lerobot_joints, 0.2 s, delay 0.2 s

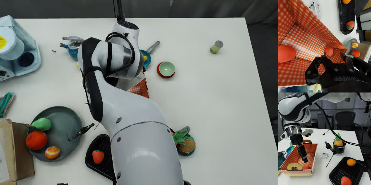R joints -4 52 9 -67 16 97 -44, 656 122 94, -38 37 -85, -56 63 53, 63. Camera 450 0 782, 29 -3 -96, -11 -99 0
{"j1.pos": -3.8, "j2.pos": 52.5, "j3.pos": 9.0, "j4.pos": -66.6, "j5.pos": 15.9, "j6.pos": 96.8, "j7.pos": -43.7, "grip.pos": 71}

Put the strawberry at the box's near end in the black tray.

{"j1.pos": -2.5, "j2.pos": 54.2, "j3.pos": 9.2, "j4.pos": -70.9, "j5.pos": 15.7, "j6.pos": 104.1, "j7.pos": -45.7, "grip.pos": 71}
